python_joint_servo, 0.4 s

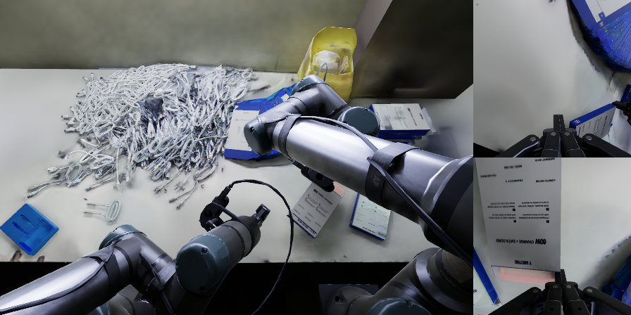R joints -56 -107 -110 -231 -83 73, 384 -242 76, 10 -5 -99, 63 78 2, 1. L joints -125 -82 -154 -1 85 -84, 236 -52 106, 43 -38 -82, 61 -54 58, 0. Camera 87 13 757, 46 0 -89, 1 -100 0
right.servo_j([-0.981, -1.861, -1.914, -4.027, -1.444, 1.265])
right.gripper.move(0.001)
left.servo_j([-2.176, -1.423, -2.681, -0.020, 1.477, -1.471])
left.gripper.move(0.000)

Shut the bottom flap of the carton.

right.servo_j([-1.056, -1.847, -1.923, -4.021, -1.448, 1.192])
right.gripper.move(0.000)
